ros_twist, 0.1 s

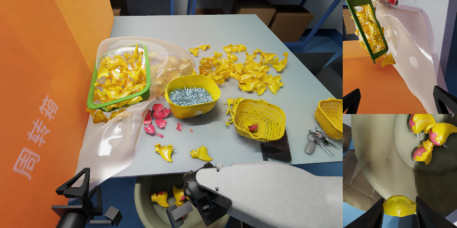R 403 -85 28, -6 -20 -98, 90 42 -14, 38. L 454 242 78, 95 -1 -32, -32 -1 -95, 89. Camera 360 26 537, 58 -2 -82, -1 -100 1

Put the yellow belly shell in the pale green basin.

right_twist: {linear: {x: -0.026, y: -0.001, z: -0.110}, angular: {x: 0.06, y: 0.16, z: 0.05}}
right_gripper: {position: 0.032}
left_twist: {linear: {x: 0.000, y: 0.000, z: 0.000}, angular: {x: 0.00, y: 0.00, z: 0.00}}
left_gripper: {position: 0.089}
